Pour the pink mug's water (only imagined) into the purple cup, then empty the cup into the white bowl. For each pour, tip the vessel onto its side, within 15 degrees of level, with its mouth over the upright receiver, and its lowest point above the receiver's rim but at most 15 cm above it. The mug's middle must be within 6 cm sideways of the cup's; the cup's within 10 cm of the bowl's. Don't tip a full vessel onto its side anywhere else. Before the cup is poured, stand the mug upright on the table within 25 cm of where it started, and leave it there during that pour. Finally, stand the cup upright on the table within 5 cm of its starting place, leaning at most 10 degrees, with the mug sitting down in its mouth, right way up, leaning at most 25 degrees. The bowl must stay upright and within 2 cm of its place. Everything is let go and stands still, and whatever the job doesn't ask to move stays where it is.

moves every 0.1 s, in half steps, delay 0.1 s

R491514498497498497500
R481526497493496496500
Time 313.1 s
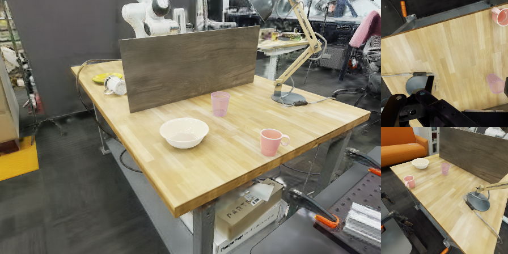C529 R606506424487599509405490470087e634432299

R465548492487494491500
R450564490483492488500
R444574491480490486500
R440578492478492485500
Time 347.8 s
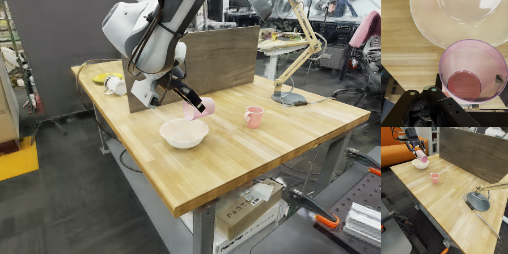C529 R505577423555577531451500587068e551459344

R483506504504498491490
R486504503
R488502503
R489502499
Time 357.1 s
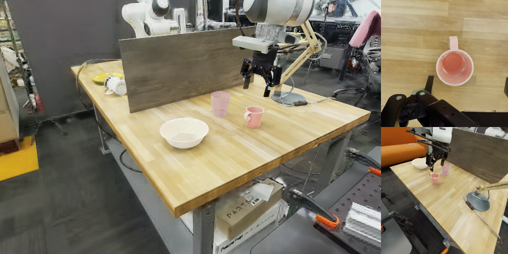C529 R555577445486599492442498581088e595437365

R516502490505486486500
R516502492505486486500
R511500495503490489500
R508500500504492493500
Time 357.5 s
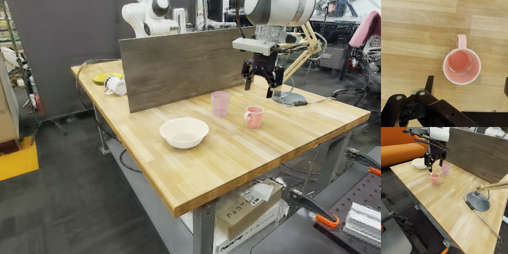C529 R556577443491599493439500579088e595436363

R507500502503494495500
R507500504503494495500
R508500506503494495500
R506500507503494495500
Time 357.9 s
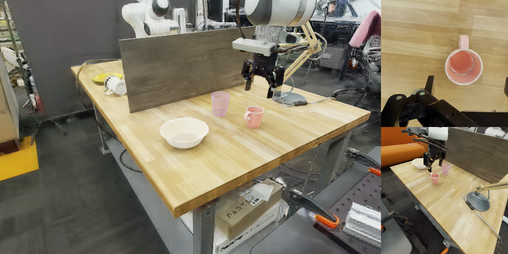C529 R557577443491599494439500579088e595436363

R503502505501496496500
R503502503
hold
hold
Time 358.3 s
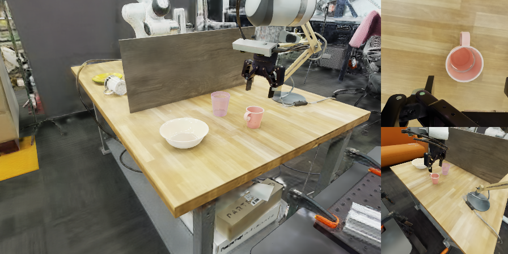C529 R557577444493600495437500578088e595436363

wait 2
R498518500
R496534501
R494560500500502500500
R492582500
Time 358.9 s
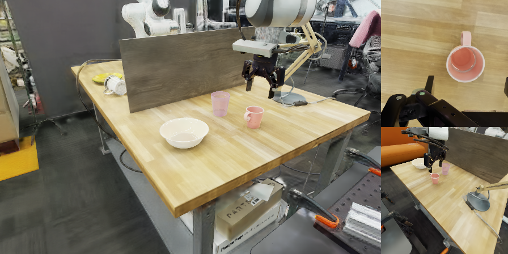C529 R558578443494600494437500578088e594436364

R489590499
R484588496
R483568498
R484550500497504505500
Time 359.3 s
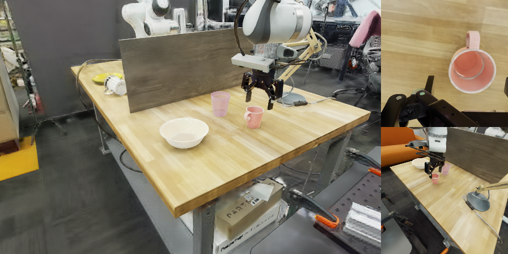C529 R558589443496600495437501578088e591440369

R484530504500502506500
R484516508500502506500
R484510508500502506500
R484508508500502506500
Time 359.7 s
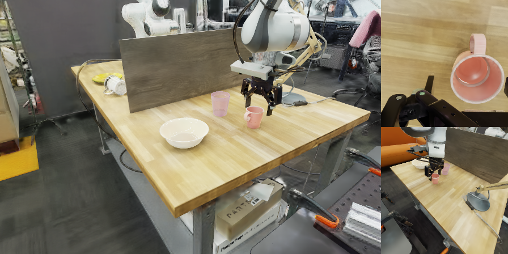C529 R558593442496600495438502578088e589442371

R485510506500502506460
R485512506498502507460
R489508505499500504460
R493504506499498504460
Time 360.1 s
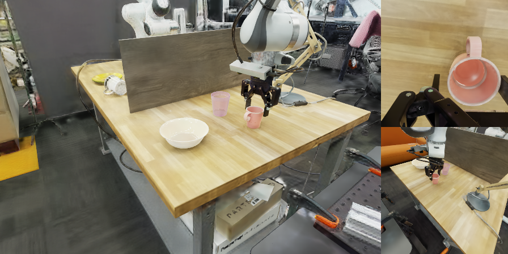C529 R557593442494600495439501579069e589443371

R499490504500498502460
R500480502499498502460
R494450508498498500460
R487422514498498500460
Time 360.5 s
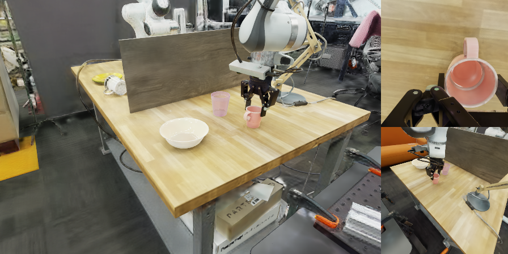C529 R556593444493600495438500579063e589443371

R473394523
R465374532
R457374542
R453384549
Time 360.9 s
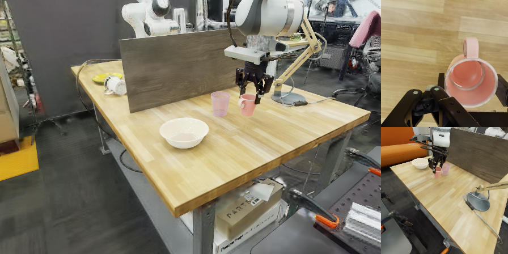C529 R549579450490599495438498578063e590440368

R450420554498502492490
R449452558498502492490
R455478557498502490490
R460496555498502490490
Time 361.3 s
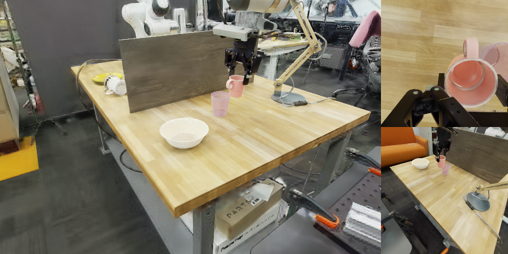C529 R539568458489599496438496578063e589441368

R466506552497502488490
R472506546497502488490
R477504541498500490490
R484500533498500490490
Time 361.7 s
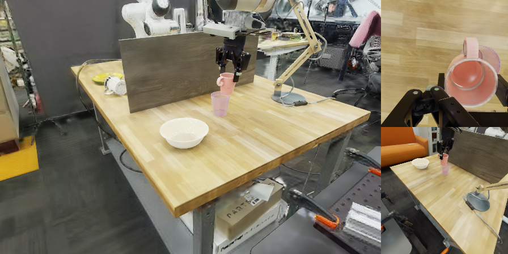C529 R533568464489599495438497578063e586445372

R490498527498502490490
R495496520498502490490
R496496517498502490490
R496496516498502490490
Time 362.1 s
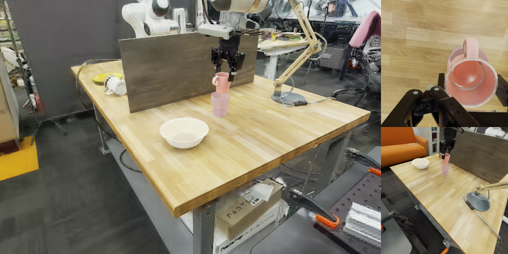C529 R530569468489599495438497578063e584448375

R496496516498502490490
R497496513498502490490
R502496510498502490490
R507494504498502490490
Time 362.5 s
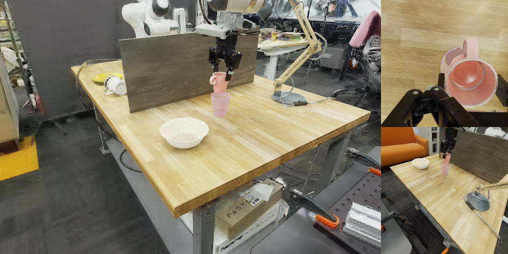C529 R527569470489599495438497578063e582450377

R511494501498502490490
R512494499498502490490
R512492499498502490490
R511494501500500492490
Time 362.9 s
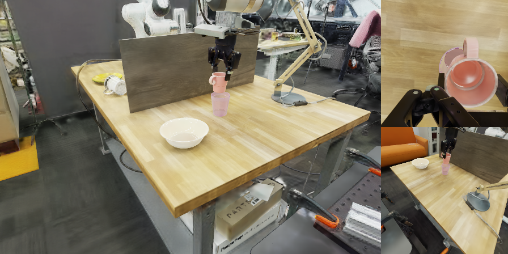C529 R527569470490599494438498578063e582451377

R507496502
R504500501
hold
hold
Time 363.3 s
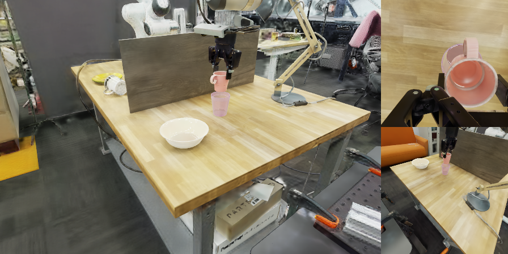C529 R528568470493600494438500578063e582451377

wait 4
R498504500499500502490
R497512503497500505490
R497526503492500510490
R497540505489500515490
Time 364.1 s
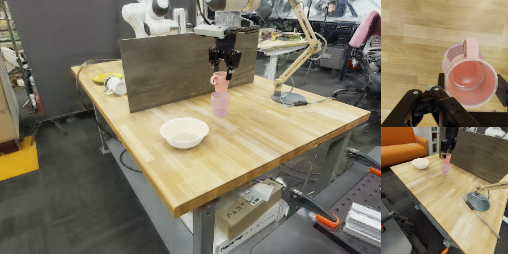C529 R529570470494600494438501578063e581452378

R497546505486500520490
R495544505487500522490
R491536506489498521490
R486528503492498518490
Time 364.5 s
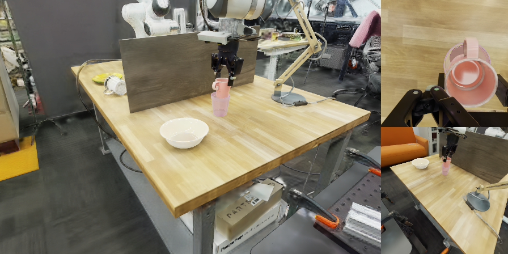C529 R530576471490599489439502579063e582454381

R484520500494498516490
R481518499495498514490
R481516499497498513490
R484514500497498511490
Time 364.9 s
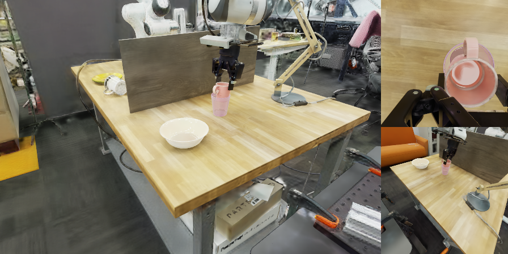C529 R531580471487598487438503579063e582457383

R485514500499500511490
R486510501499500511490
R486506501499500511490
R486502503501500512490
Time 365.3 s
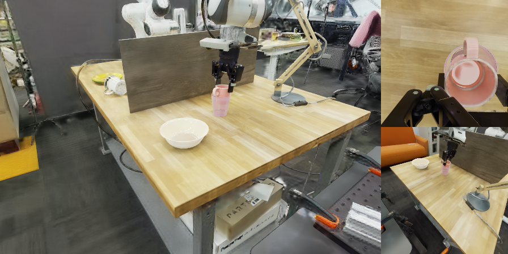C529 R531582470487598486438503578063e582458384

R486500503501500512490
R486500503501500512490
R486500503501500512490
R488500503501500510490
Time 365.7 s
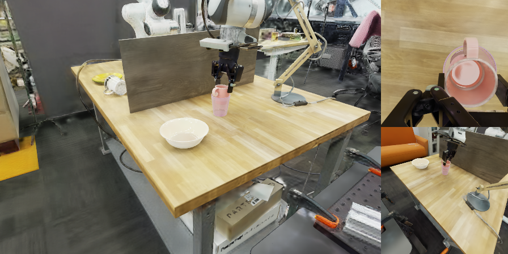C529 R530582470486598486438503578063e582458384

R494500501501500506490
hold
R499502496
R499502494
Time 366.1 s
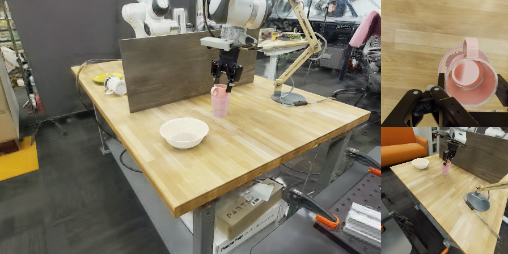C529 R529582471482597486438500578063e583458385

R500502494
R503500495
R503500497
hold
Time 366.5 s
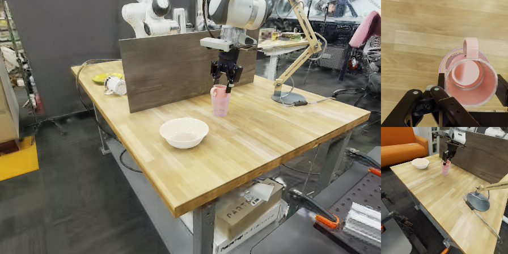C529 R528582471482597486438500578063e583458385

hold
R502496500
R502496500
R502496500500500500524
R502494500500500500524
R502488500500500500524
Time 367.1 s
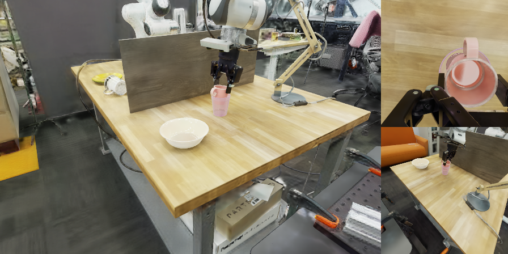C529 R529582471482597486438500578067e583458385

R502484500500500500517
R501460498500500500508
R503438497
R505410495
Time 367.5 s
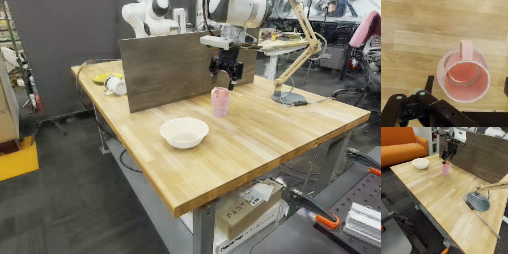C529 R528579472481597487438498578087e583457384

R508390490
R511396487495500495500
R513412486495502495500
R512446489494502493500
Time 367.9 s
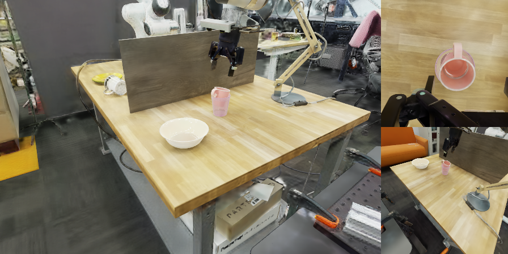C529 R527565472479597488437496578087e586451380

R512478489494502491500
R512498491496502491500
R511506493496502491500
R511506495496502491500
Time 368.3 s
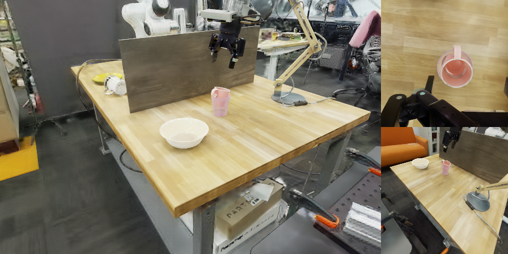C529 R527560471479597487437496578087e587449378

R513504495496502491500
R512504499498502492500
R507502502
R501500504
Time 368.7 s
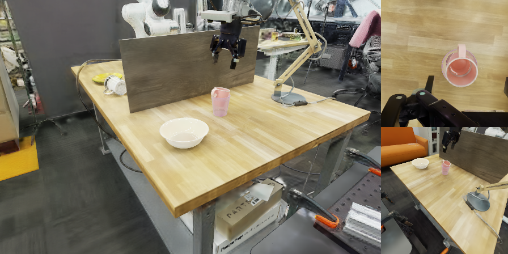C529 R529560470481597486438499578087e587449378

hold
R497500505
R497500505
R499500504
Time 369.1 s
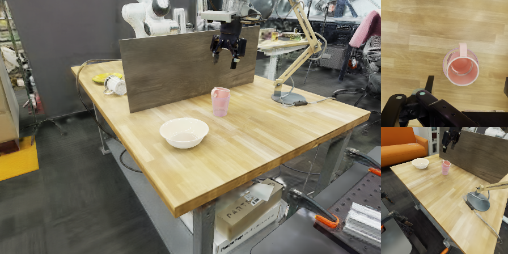C529 R529560470482597486438500579087e586449378

R499502504
R499502502
hold
hold
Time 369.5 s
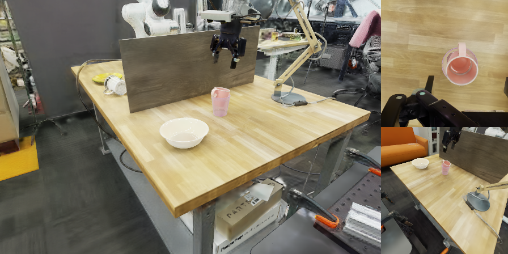C529 R529560471483597486438500579087e586449378

hold
hold
hold
hold
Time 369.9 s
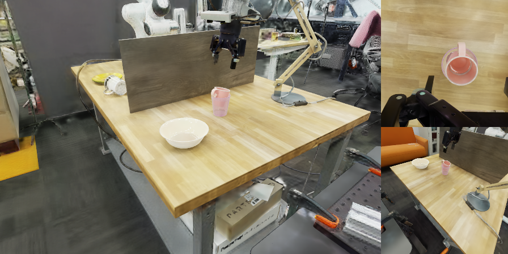C529 R529560471483597486438500579087e586449378

hold
hold
hold
hold
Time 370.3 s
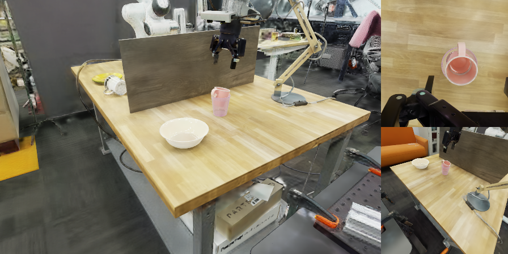C529 R529560471483597486438500579087e586449378

hold
hold
hold
hold
